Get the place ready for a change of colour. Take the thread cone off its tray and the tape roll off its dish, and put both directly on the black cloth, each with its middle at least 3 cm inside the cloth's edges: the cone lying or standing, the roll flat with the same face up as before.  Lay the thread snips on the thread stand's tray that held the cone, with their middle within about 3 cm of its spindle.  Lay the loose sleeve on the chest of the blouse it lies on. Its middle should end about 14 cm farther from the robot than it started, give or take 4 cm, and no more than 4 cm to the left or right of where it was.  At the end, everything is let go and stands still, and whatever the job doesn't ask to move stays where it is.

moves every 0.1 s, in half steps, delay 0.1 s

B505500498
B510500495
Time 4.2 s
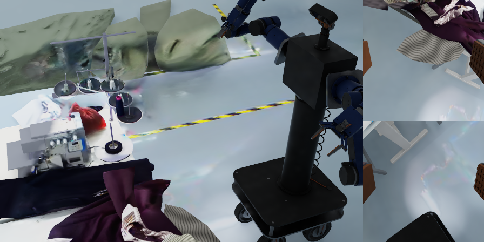C534 R546741810446583484525534591077 L620738559427562473441461571075 E500532

B514500493
B518500493
B519500492
B519501492
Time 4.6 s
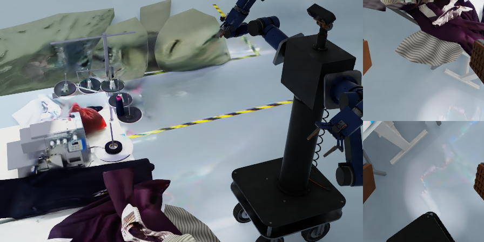C534 R544741810446583485526534591077 L614738558426562474442461571075 E500532

B519501491
B519501491
B519501491
B519501491
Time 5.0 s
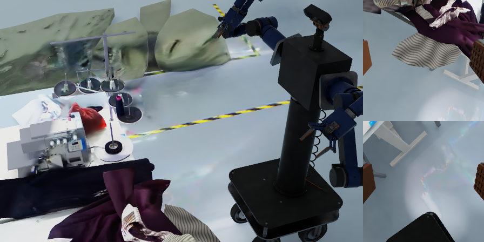C534 R541741810446583486527534590077 L607738557426562475443461572075 E500532

B519501491
B519501492
B519501492
B519501492
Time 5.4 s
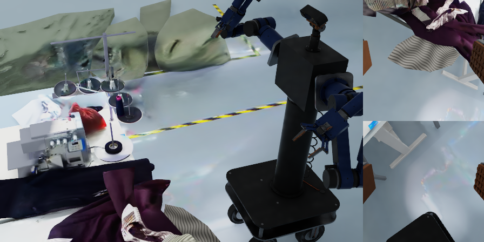C534 R539741810446583486529534590077 L601738556426562476444461573075 E500532

B518501491
B518500491
B518500491
B519500491
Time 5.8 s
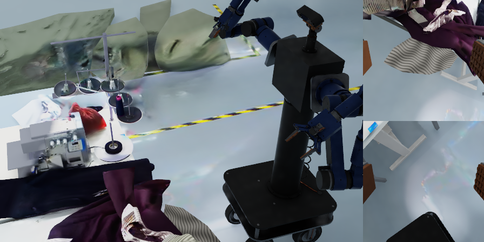C534 R536741810445583487530534589077 L594738555425562477445461574075 E500532

B519500491
B519500492
B519500492
B519500492
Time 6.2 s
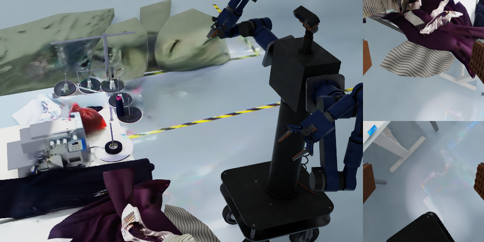C534 R533741810445583488532534589077 L586738554425562479447461575075 E500532

B519500491
B519500491
B519500491
B519500491
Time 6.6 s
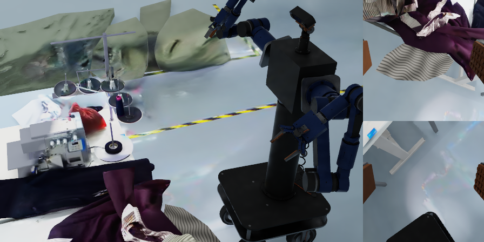C534 R530741810445583489533534588077 L579738553424562480448461576075 E500532

B519499491
B519499492
B519499492
B519500492
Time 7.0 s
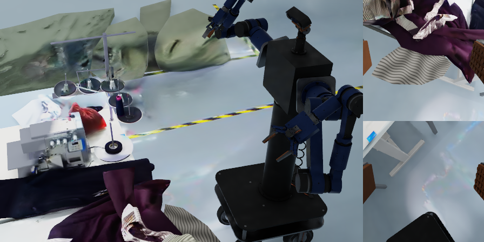C534 R527741810445583490534534588077 L572738553424562481449461577075 E500532

B519500491
B519500491
B519500491
B519500491
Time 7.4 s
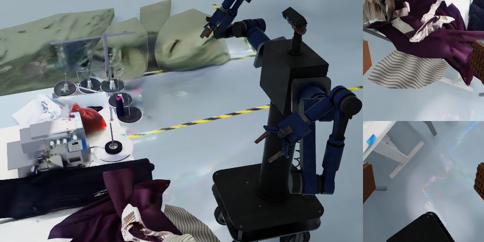C534 R524741810445583491536534587077 L565738552424562482450461578075 E500532

B519500492
B519500492
B519499491
B519499491
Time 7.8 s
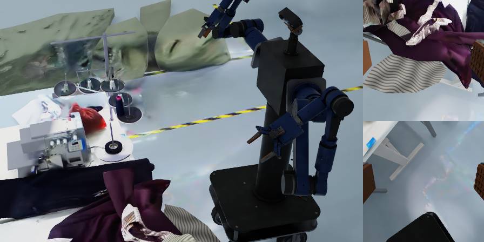C534 R521741810445583492537534587077 L558738552424562484452461578075 E500532

B519499491
B519500491
B519500492
B519500492
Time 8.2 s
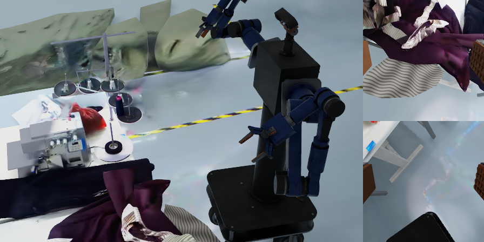C534 R519741811444583493539534586077 L551738552423562485453461579075 E500532

B519500492
B519500491
B519500491
B519500491
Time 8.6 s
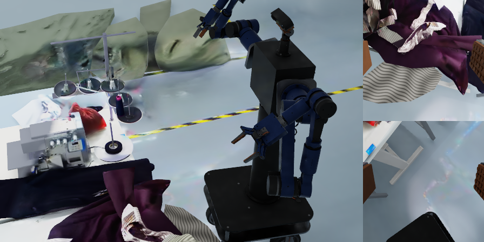C534 R515741811444583494540534585077 L543738551423562486454461580075 E500532

B519500491
B519500492
B519500492
B519499491
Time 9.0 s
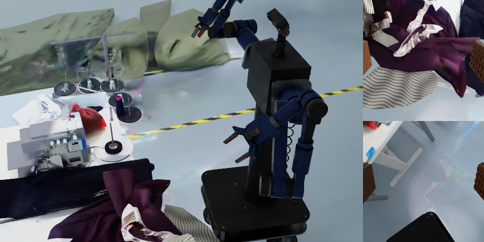C534 R512741812444583495542534585077 L536738551423562487456461581075 E500532

B519499491
B519499491
B519500491
B519500492
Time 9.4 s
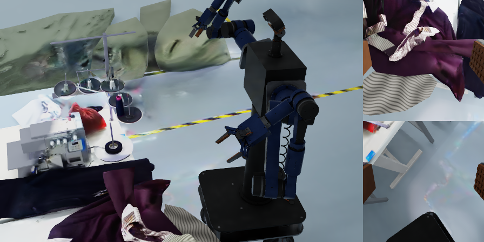C534 R510741812444583495543534584077 L530738552423562489457461581075 E500532

B519500492
B519500491
B519500491
B519500491
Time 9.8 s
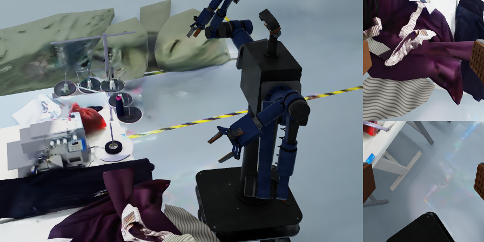C534 R507741813444583496544534583077 L523738552422562490458461582075 E500532

B519500491
B519500492
B519500492
B519500492
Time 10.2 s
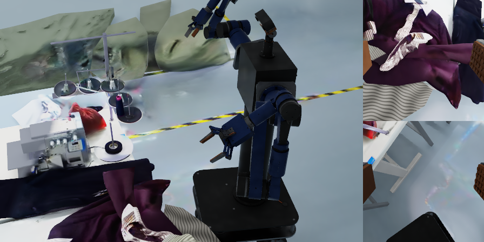C534 R504741813444583497546534582077 L515738552422562491460461583075 E500532

B519500492
B519500491
B519500491
B519500491
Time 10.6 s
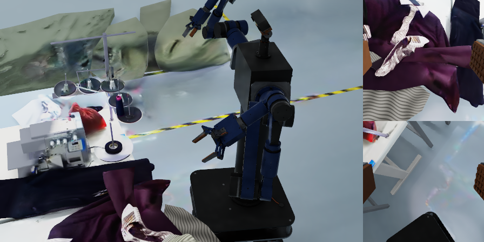C534 R501741814444583498547534582077 L509738553422562492461461583075 E500532

B519499491
B519499492
B519499491
B519500491
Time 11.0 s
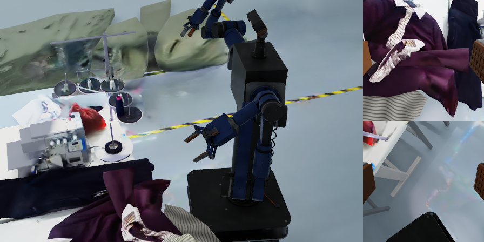C534 R498741815444583499548534581077 L502738553422562494462461584075 E500532

B519500491
B519500491
B519500492
B519500492
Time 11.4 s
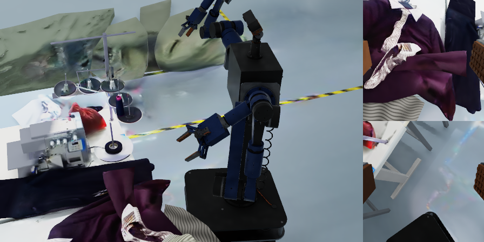C534 R495741816444583500550534580077 L493738554422562495464461585075 E500532

B519500492
B519500492
B519500491
B519500491
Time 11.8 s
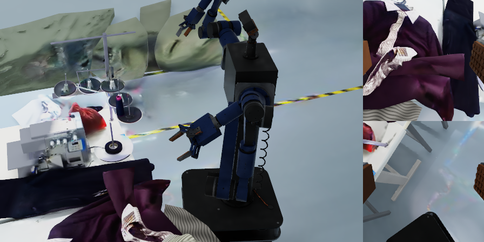C534 R493741816444583501551534579077 L487738555422562496465461585075 E500532

B519500491
B519500491
B519500492
B519500492
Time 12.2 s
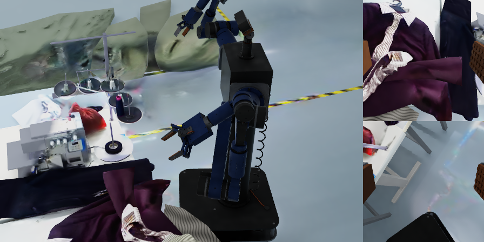C534 R490741817444583502552534578077 L479738556422562498467461586075 E500532

B519500491
B519500491
B520500491
B520500491
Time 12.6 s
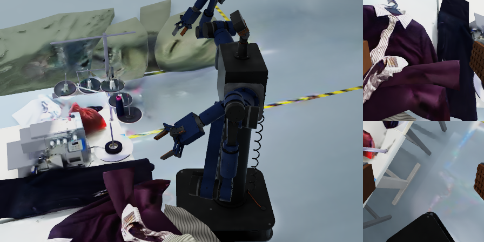C534 R487741818444583503554534578077 L472738557422562499468461586075 E500532

B520500492
B519500492
B519500492
B519500491
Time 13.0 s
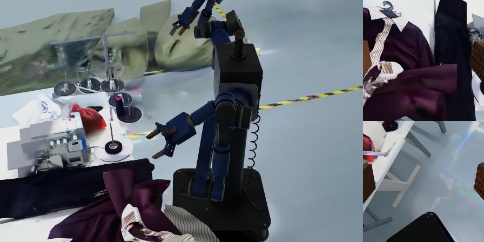C534 R484741819444583504555534577077 L466738558422562500469461587075 E500532

B519500491
B519500491
B514500494
B509499496
